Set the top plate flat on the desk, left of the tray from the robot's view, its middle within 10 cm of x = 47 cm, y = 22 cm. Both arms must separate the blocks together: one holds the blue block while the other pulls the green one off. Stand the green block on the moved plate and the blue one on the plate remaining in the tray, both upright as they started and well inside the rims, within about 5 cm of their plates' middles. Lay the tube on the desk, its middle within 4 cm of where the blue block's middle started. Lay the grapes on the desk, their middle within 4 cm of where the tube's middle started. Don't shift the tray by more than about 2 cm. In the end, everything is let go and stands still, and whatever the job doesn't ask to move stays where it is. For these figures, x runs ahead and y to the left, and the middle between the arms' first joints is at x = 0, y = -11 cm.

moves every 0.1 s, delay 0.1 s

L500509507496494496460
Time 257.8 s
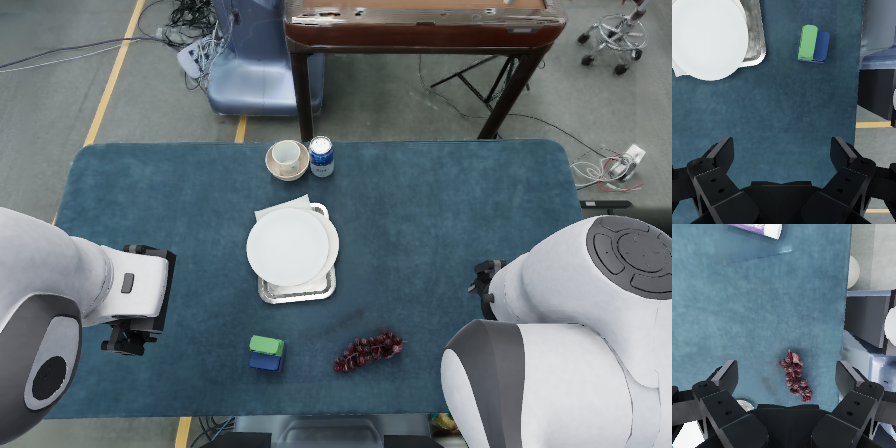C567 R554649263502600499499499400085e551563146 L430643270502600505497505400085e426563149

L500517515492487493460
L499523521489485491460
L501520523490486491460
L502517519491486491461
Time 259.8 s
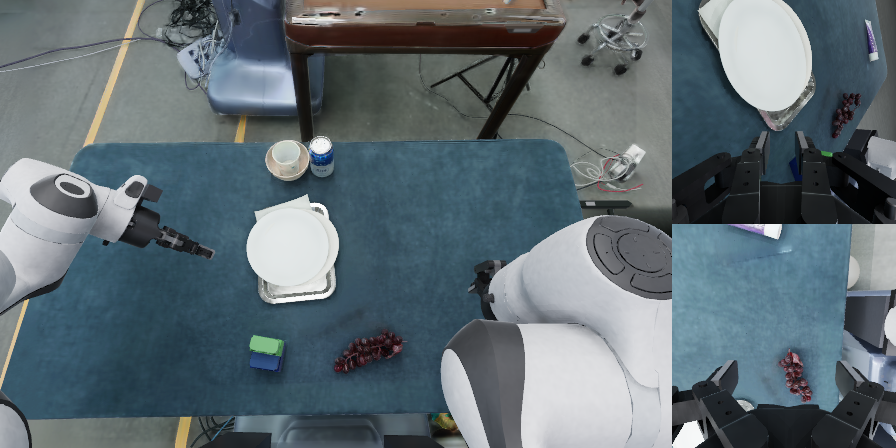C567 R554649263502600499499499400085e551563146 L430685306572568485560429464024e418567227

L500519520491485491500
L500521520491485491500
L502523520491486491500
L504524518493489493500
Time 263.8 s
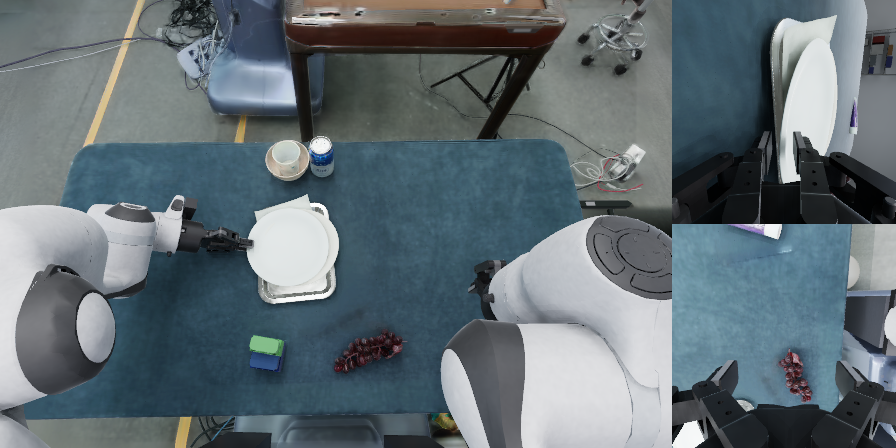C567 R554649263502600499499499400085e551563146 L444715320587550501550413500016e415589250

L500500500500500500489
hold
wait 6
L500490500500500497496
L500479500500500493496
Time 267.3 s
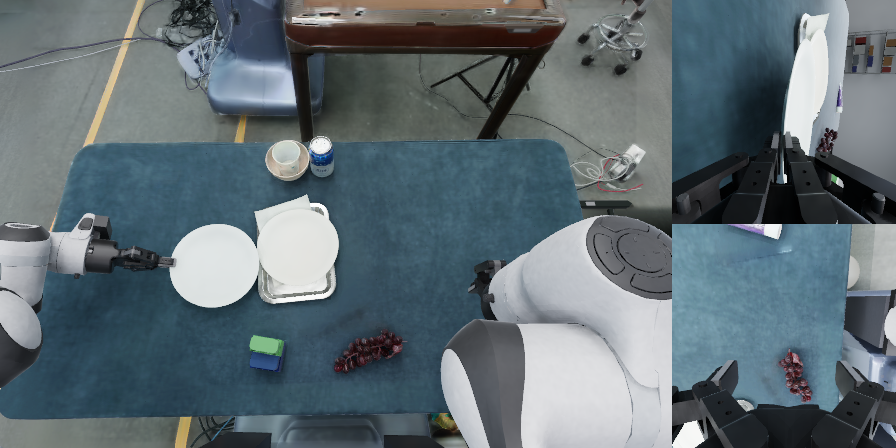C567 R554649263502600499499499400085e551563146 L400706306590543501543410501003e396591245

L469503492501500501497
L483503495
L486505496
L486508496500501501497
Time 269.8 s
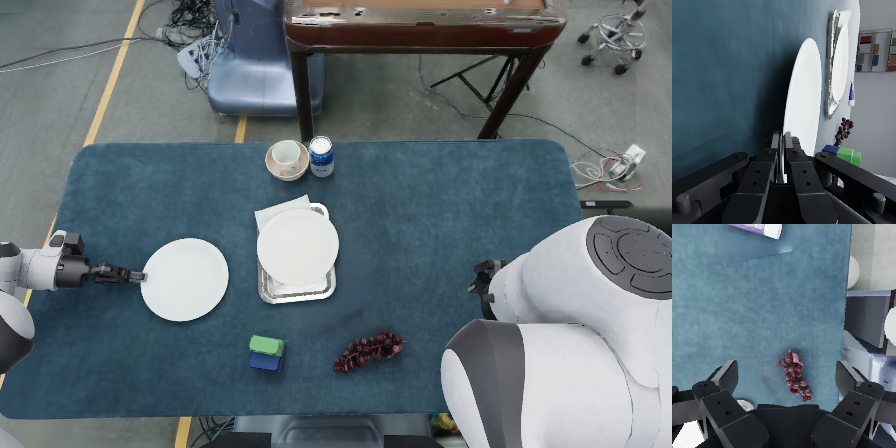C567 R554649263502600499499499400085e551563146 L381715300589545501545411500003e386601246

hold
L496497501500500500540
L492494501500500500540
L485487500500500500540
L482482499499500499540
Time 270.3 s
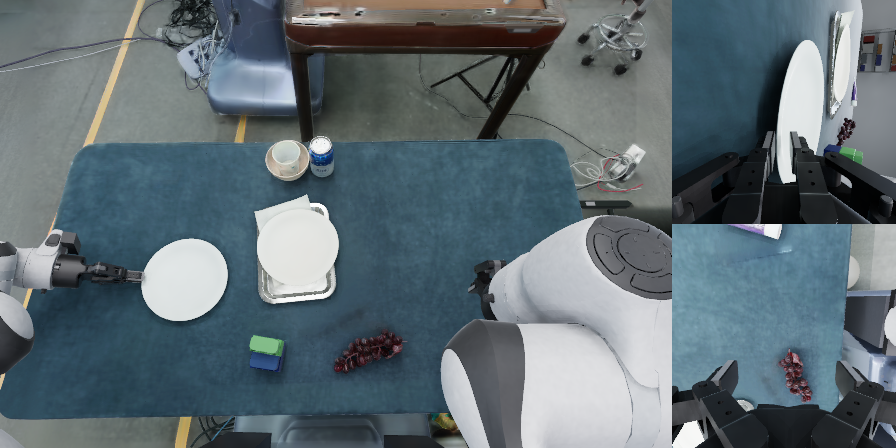C567 R554649263502600499499499400085e551563146 L378715300589546501546411500019e386600245

L492472498498502504540
L505465497496504508540
L514463497496505510540
L522477492497504510534
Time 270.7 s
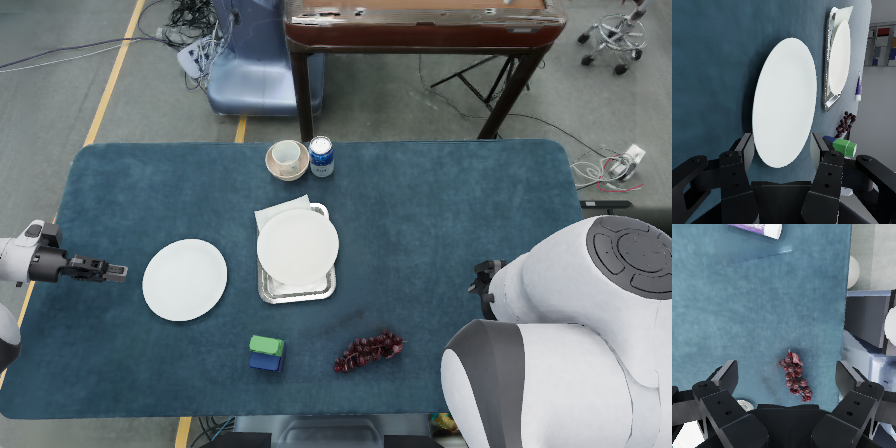C567 R554649263502600499499499400085e551563146 L375704300584553496553416501055e389593242

L527492486496503509525
L535497484496503509516
L535494488497504510507
L532492487497503510500
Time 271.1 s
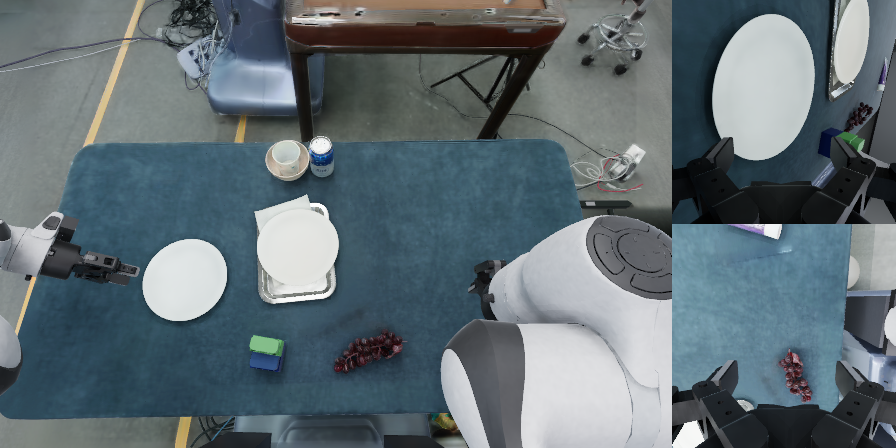C567 R554649263502600499499499400085e551563146 L386700296575565488566424501085e401580238

L532494485496503509500
L533495485496503509500
L533495487496503510500
R486507502501502503500 L533494486497503510500
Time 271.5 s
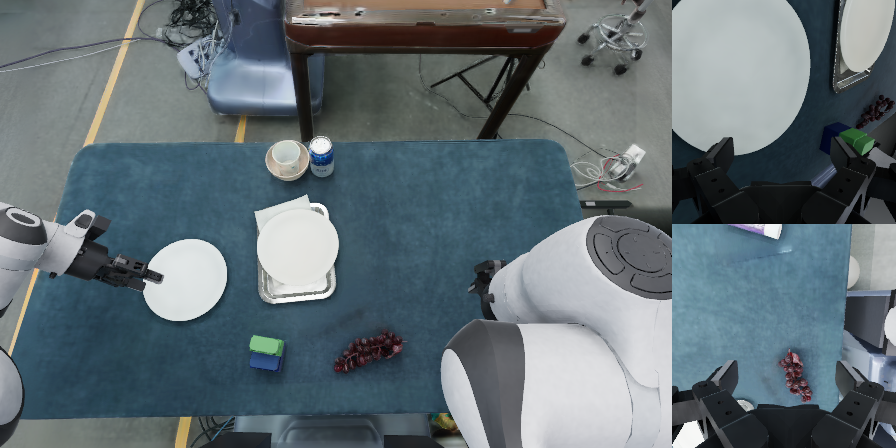C567 R554649263502600499499499400085e551563146 L399698291564574480576435501085e411571231

R473513503502505507500 L532494485497504509500
R465518504502506509500 L532495485496504509500
R468517505502506508500 L532496486496503510500
R469515506503505508500 L533495487496503510500
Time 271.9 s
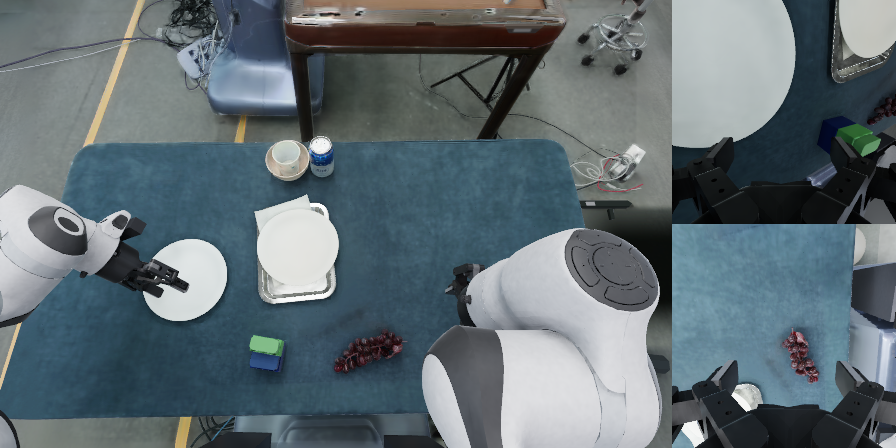C567 R544654264492600502491501400085e552563146 L412696286551582473585447499085e419565222

R467516505503505508500 L533494485496503510500
R467516504502506508500 L531495486496503509500
R468516504502506508500 L531495486497503510500
R468516505503506508500 L531495485496503510500
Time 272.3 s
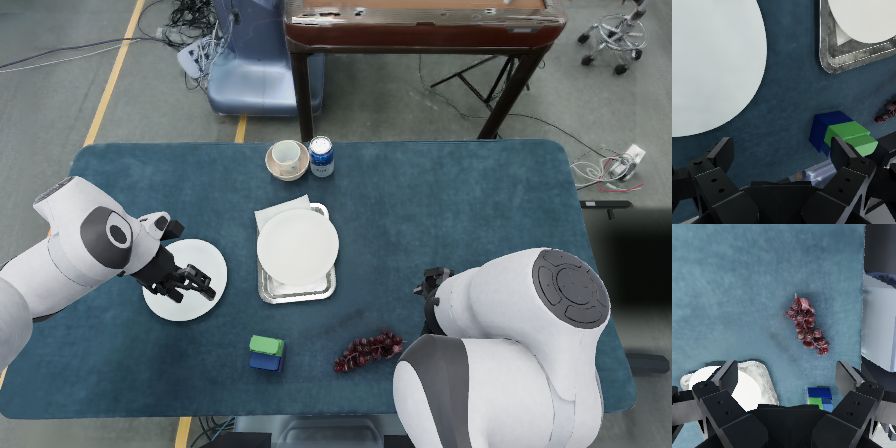C567 R530660266481598506483503402085e554562149 L426694282537587466592460497085e424561215

R468516504503506508500 L531494485496503510500
R467517504502505508500 L531495486496503510500
R467516505502505509500 L530496486496504510500
R468516506503506509500 L531495485496504510500
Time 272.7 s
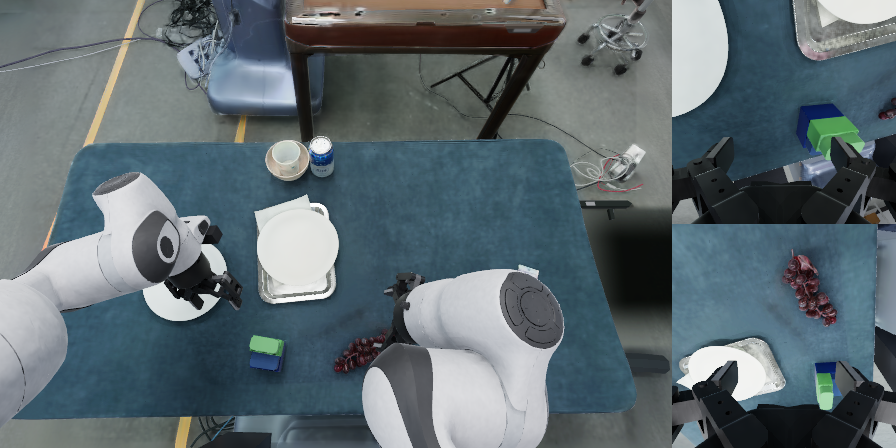C567 R517667267470595511474503403085e556560154 L439693277521589460596474493085e428559210

R468516505503506508500 L530494485496503510500
R467516504502505508500 L530494486496503510500
R467516505502505508500 L530494486496503510500
R481509504502503505500 L517496491497501506500
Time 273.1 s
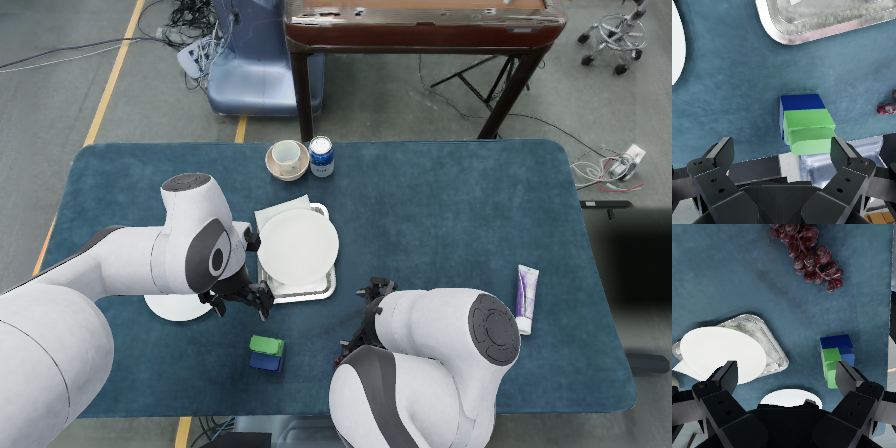C567 R503673268460590517465502406085e558557163 L452691272506589455599488488085e432559209

R484508504502503505500 L514499492497501505500
R483506504502504506500 L512500491497501506500
R479511503502503505500 L520500490497502507500
R488508502 L514499494498501504500
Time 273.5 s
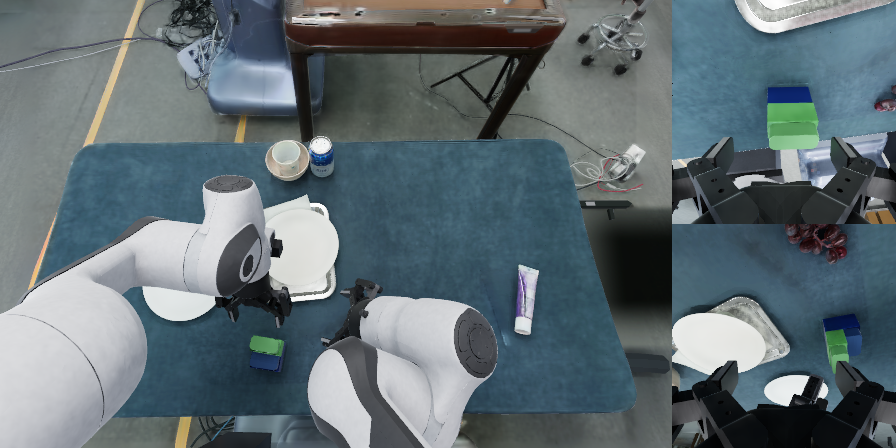C567 R496677269454586521460502408085e557556171 L459691269497588452599496485085e435559209

R491503503501501503500 L501503495
R492503503501502503500 L497506494499500501500
R489506501501502503500e490499510 L502508493
R491505502e489499509 L504506494
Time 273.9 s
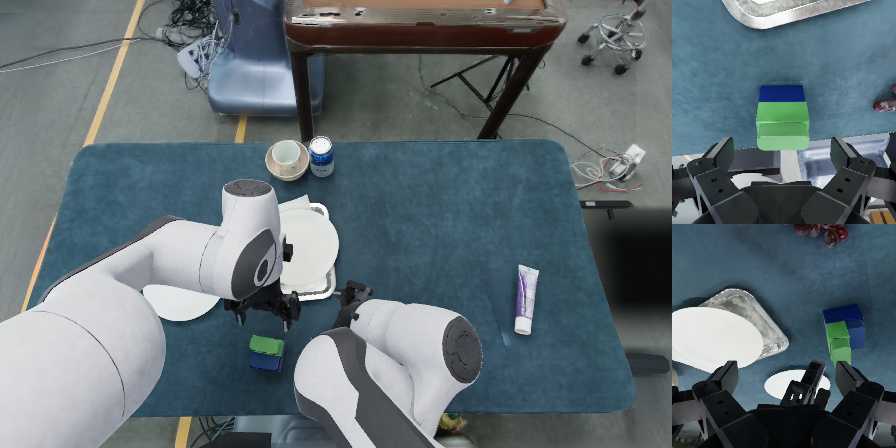C567 R491679270451584523458501409085e555555176 L461693267494587452599498484085e436560211

R493502503501501502500 L502505495499500501500
R494503502 L501504495
R493504501501501502500 L502505495
R493504501 L502505495499499502500
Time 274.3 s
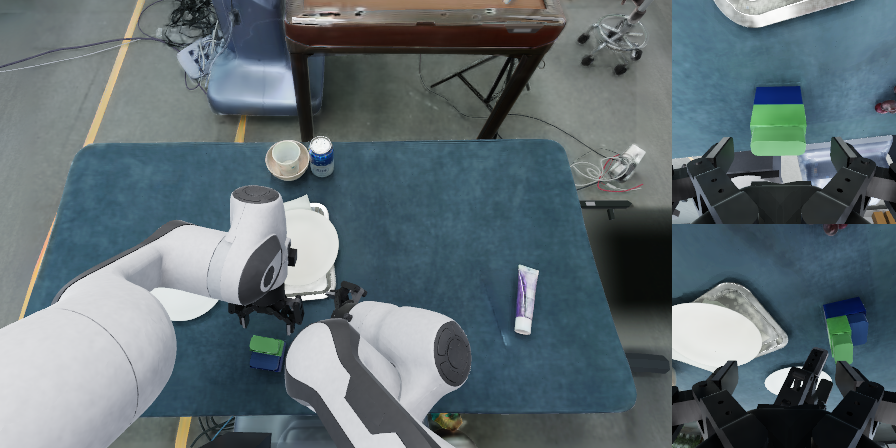C567 R488680270450583525457501410085e552555179 L462695266493587451599499483085e437560212

R496502502 L501503495
R499501501 L501501497
L500499498
L499498498
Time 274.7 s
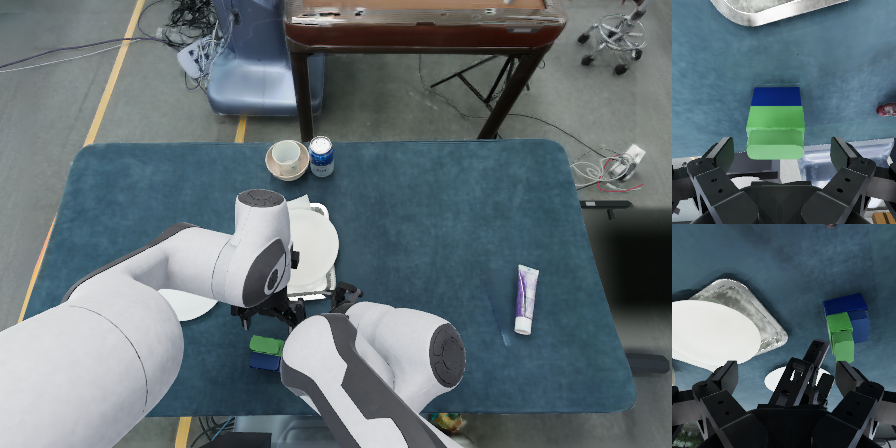C567 R487681270449582525456501410085e551555181 L463696265492587451599500484085e438561212

L499498498
L499498498
L500499498
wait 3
L498508495
L496517491
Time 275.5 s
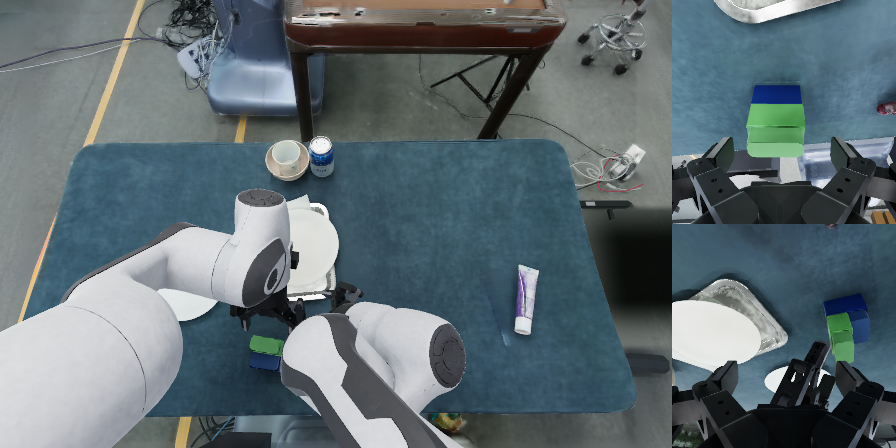C567 R487681270449582525456501410085e551555181 L463696265492586450599501484085e438561213

L495522490
L497519493
L499513496
L500507498
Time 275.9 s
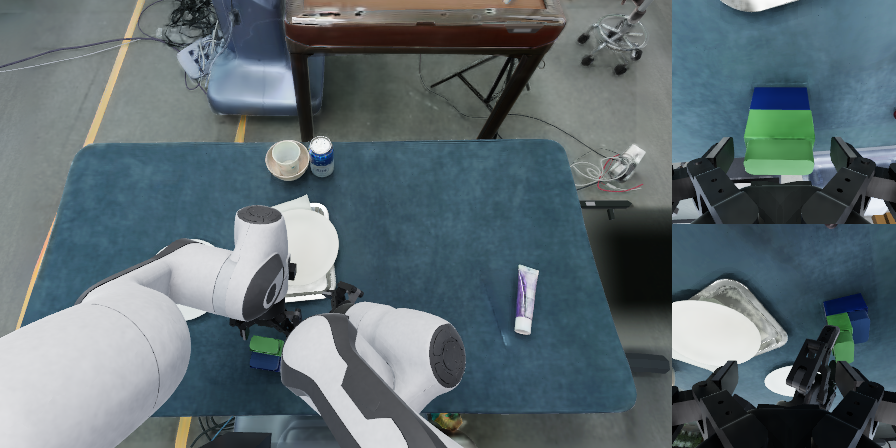C567 R487681270449582525456501410085e551555181 L461704261491586450599501484085e438561214

L499507498500499499500
L499507498
L498508497
L499508497
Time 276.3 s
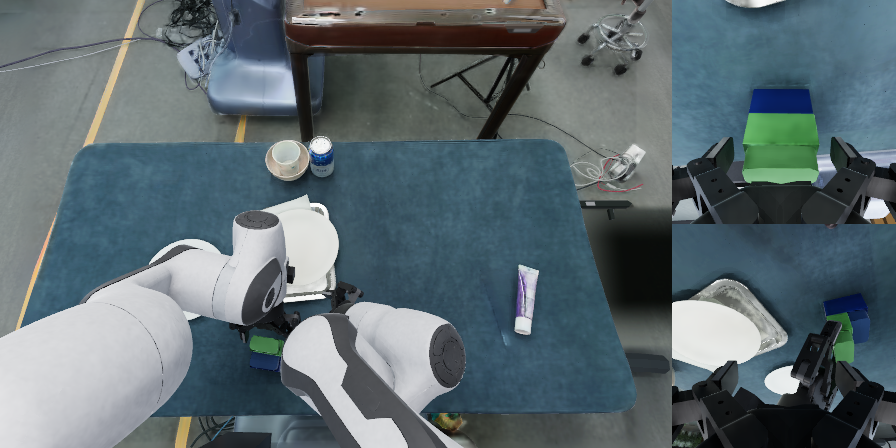C567 R487681270449582525456501410085e551555181 L460706260492586450599500485085e439562215

L500507497
L500508497
L500506498
L500503500
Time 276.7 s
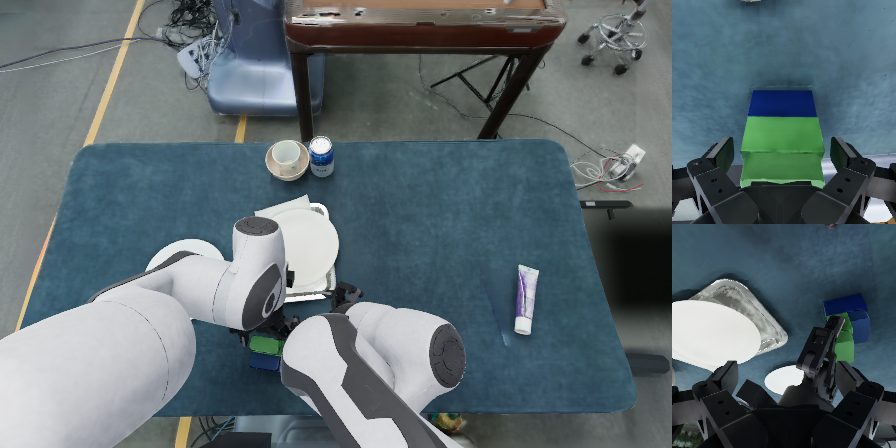C567 R487681270449582525456501410085e551555181 L460709258492586450599500485085e439562216

hold
hold
hold
L501501500500500500460
L501501500500500500460
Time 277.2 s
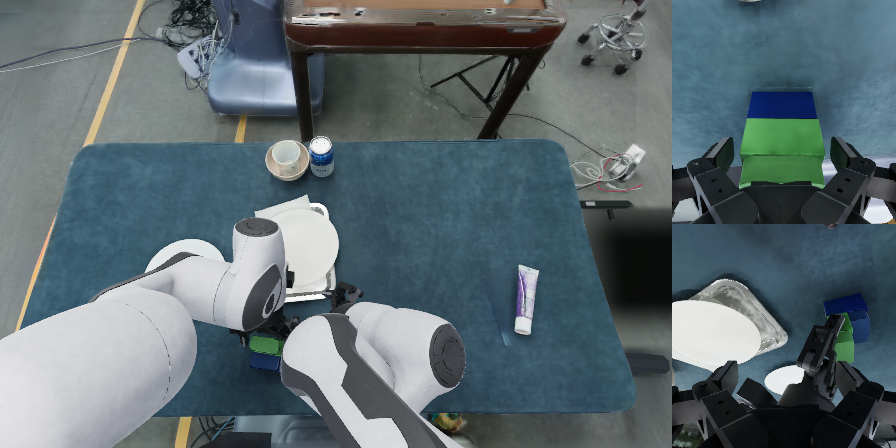C567 R487681270449582525456501410085e551555181 L460709258493587450599500485083e439562217

L500501500500500500460
L500501500500500500460
L500500500500500500460
L500501500500500500460
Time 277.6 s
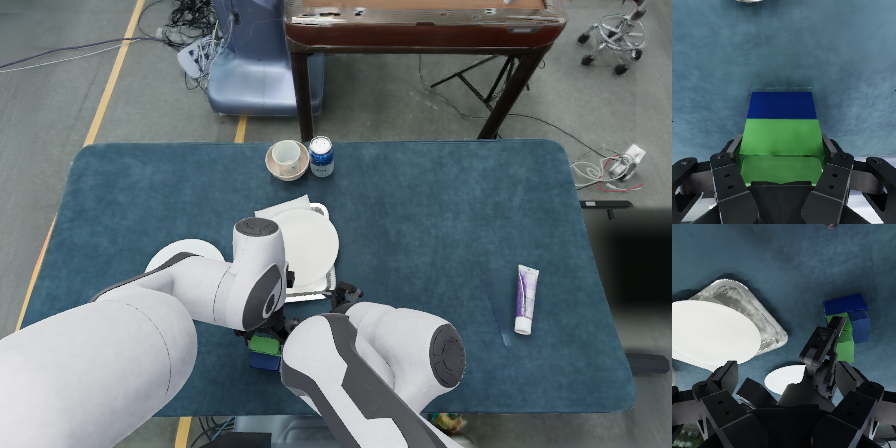C567 R487681270449582525456501410085e551555181 L460709258493587450599500485061e439562217

L500501500500500500460
L500501500500500500460
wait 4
L499487506500492500490
L497474512500484500490
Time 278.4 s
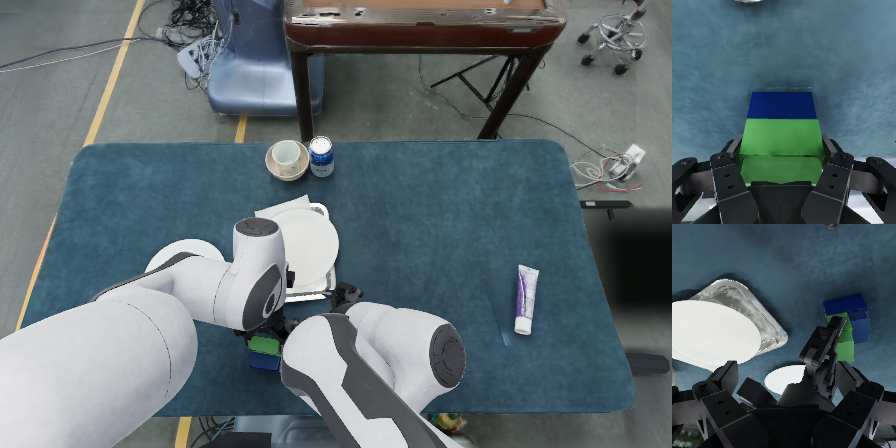C567 R487681270449582525456501410085e551555181 L460709259494587450599500488061e439562216

L495470515500481499490
L495477512500482500490
L497490510499482500490
L498493512499482500490
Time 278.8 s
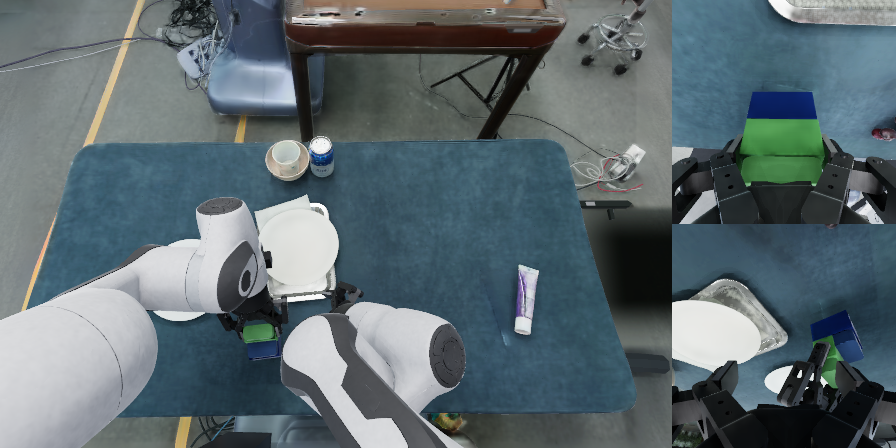C567 R487681270449582525456501410085e551555181 L458700264507587451599500515061e435560213

L496493515500482499490
L496494513500482500490
L497496512500482500490
L497496513500482500490
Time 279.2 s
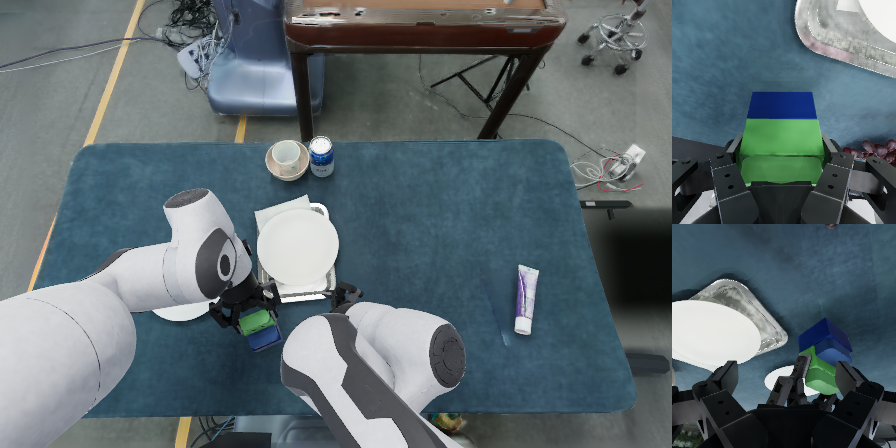C567 R487681270449582525456501410085e551555182 L456699270521587455591500542061e433560213

R487505505 L497496514500482499490
R475510509 L497497514500482499490
R467515513 L497497514499482500490
R469515513 L498497513499483500490
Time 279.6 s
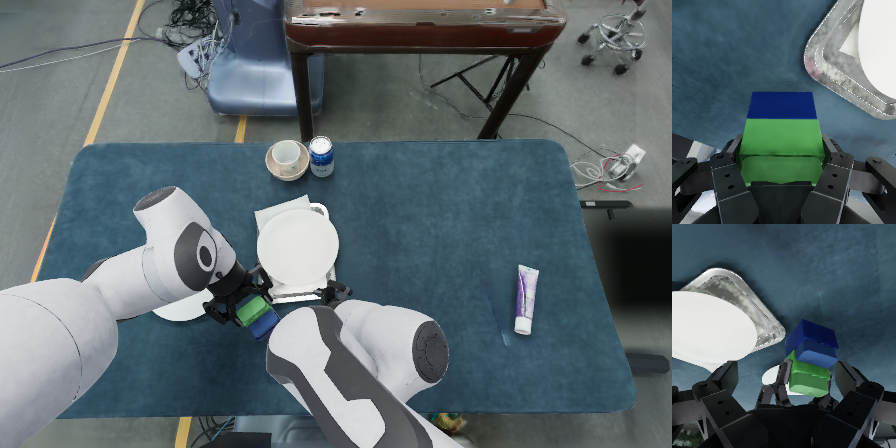C567 R480683272449582525456500410085e546555186 L455699276533587462576500565061e431560214

R472514512 L498496514500483499490
R474516511 L497496514501482499490
R478524511 L496497513500482500490
R480527512 L498496512500482500490
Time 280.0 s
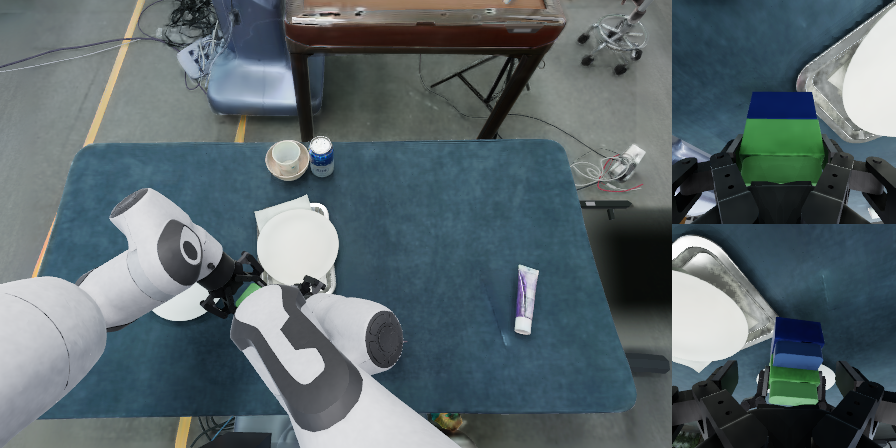C567 R469690276449582525456500410085e535559198 L453698282542587472555500583061e430560214

R483526511 L500496507500490500490
R485522509 L501496501
R489517507 L501496498
R494510504 L501496499
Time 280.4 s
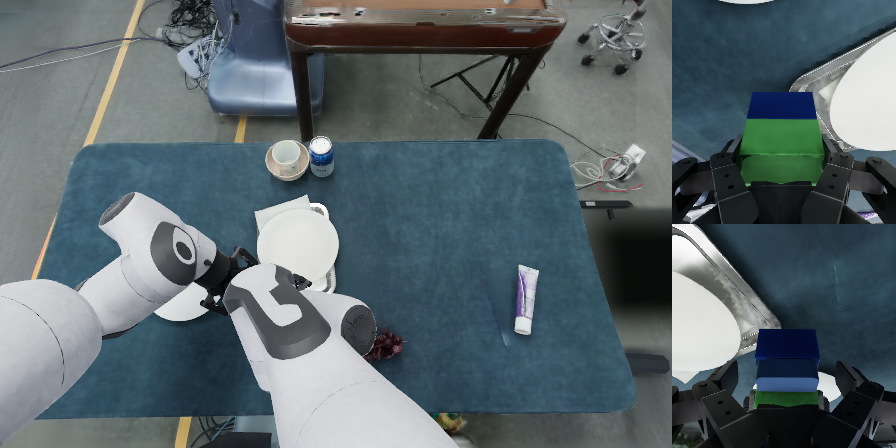C567 R462700279449582525456501410085e526564207 L452698285544587478544500590061e430560214

R495508504 L501496499
R494507503 L501496499
R493510504 L501497499
R495510504
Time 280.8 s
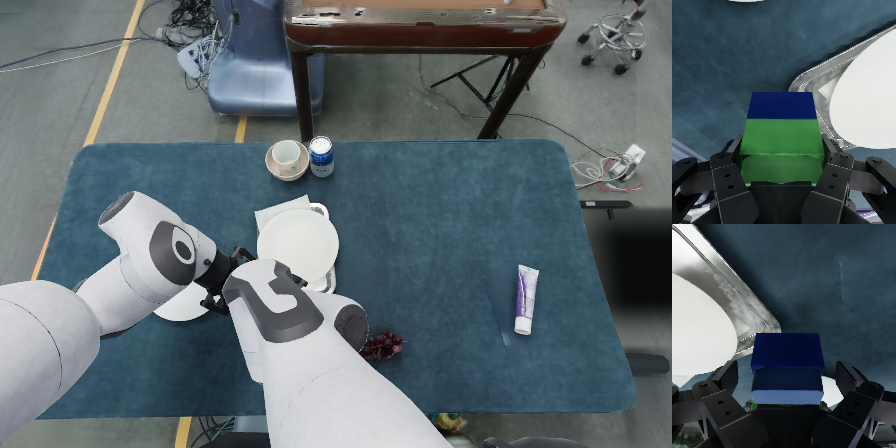C567 R460703280449582525456501410085e523566210 L452698285544587478544500590061e429560213

R496507504
R496506503
R495507502
R495508503
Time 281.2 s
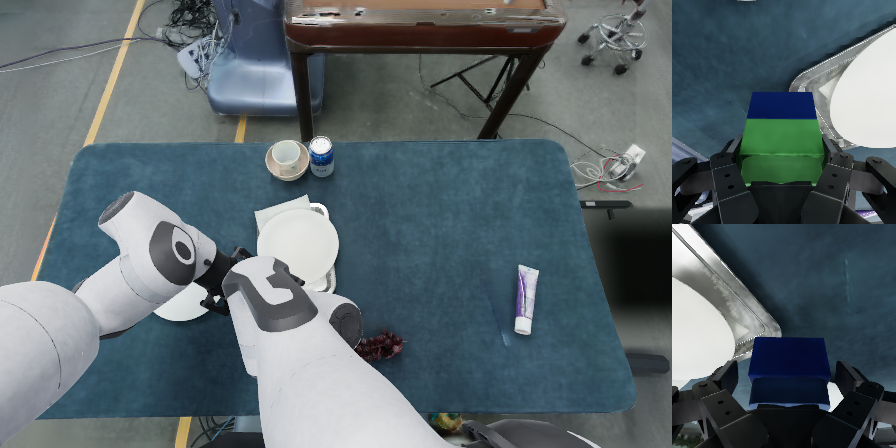C567 R458706281449582525456501410085e521568212 L452698285544587477545501590061e429560213

R497505502
R499502502
hold
hold
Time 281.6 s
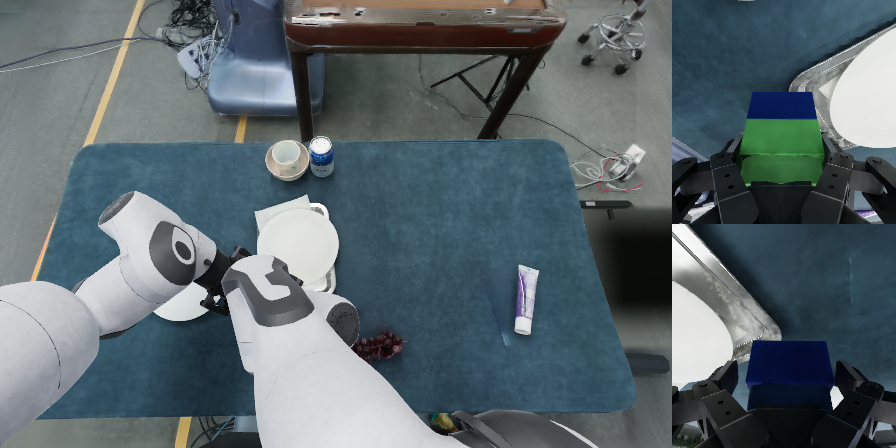C567 R458708282449582525456501410085e520569214 L452697285544587477545500590061e429560213

hold
R499500500500501501460
R499500500500501501460
R500500500500500500460
R500500500500500500460
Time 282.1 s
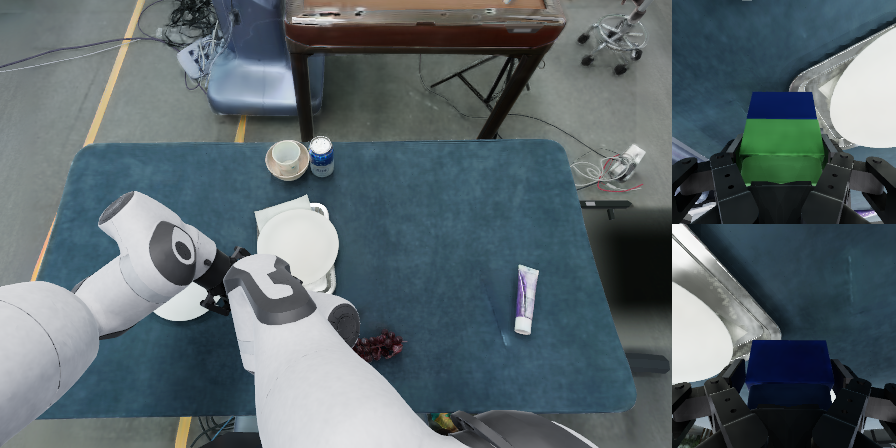C567 R458708282449582526456501410068e520569214 L452697285544587477545500590061e429560213

R500500500499500500460
R500500501500500500460
R500500501500500500460
R500500501500500500460
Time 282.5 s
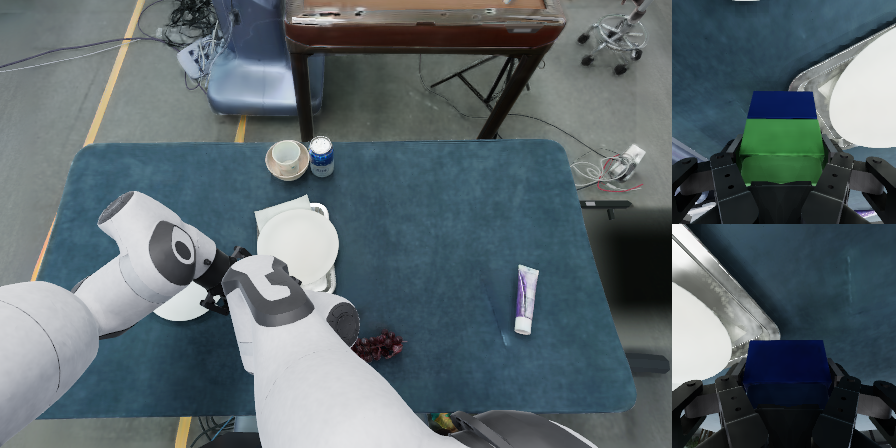C567 R457708282449582525456500410061e520569214 L452697285544587478544500590061e429560213

hold
hold
hold
hold
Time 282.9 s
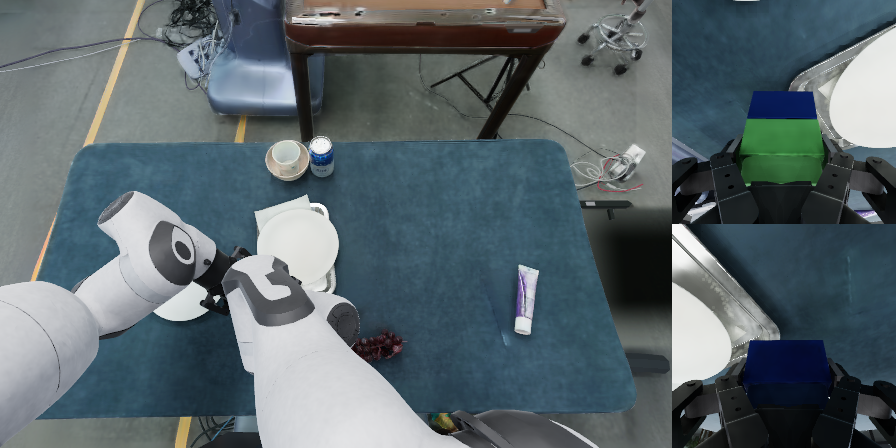C567 R457708282449582525456500410061e520569214 L452697285544587478544500590061e429560213

L500495499
L500490499
L500479499
L499474500
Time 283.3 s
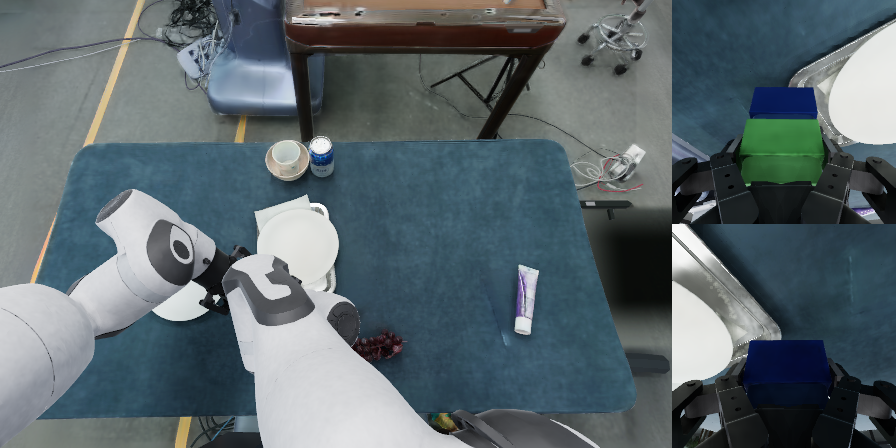C567 R457707282449582525456500410061e520569214 L453695285544587478545500589061e429559211

L486482505
R500501498 L471494513
R507500510 L465508516
R515500522 L470512516
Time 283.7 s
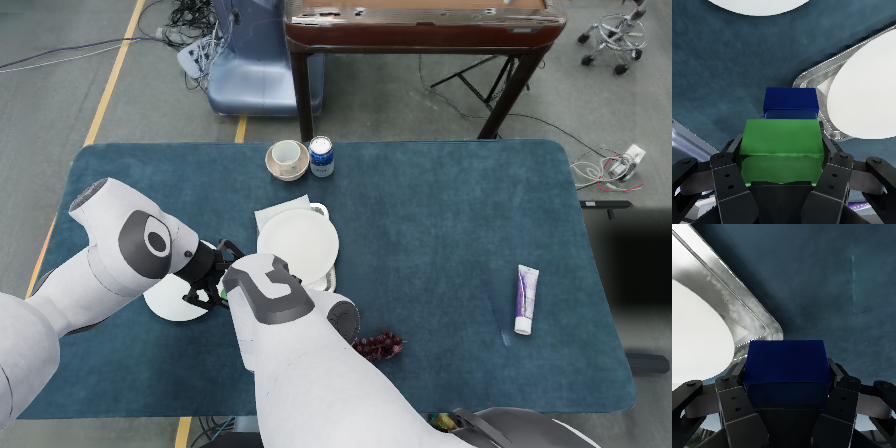C567 R458708283449582525456500410061e520569215 L445690286545587477544501590061e427559209

R520500531 L474515515
R518501529 L472515515
R515500526 L471515515
R515500527 L472515515
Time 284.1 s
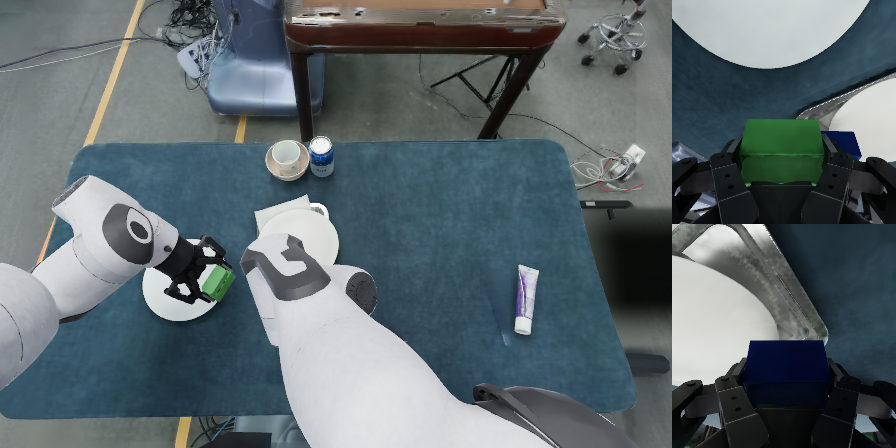C567 R465707295449582526456501410061e522570219 L434696291545587477545501589061e425562218

R517500528 L473516515
R517501528 L472516515
R516500527 L472516515
R515500528 L473516515
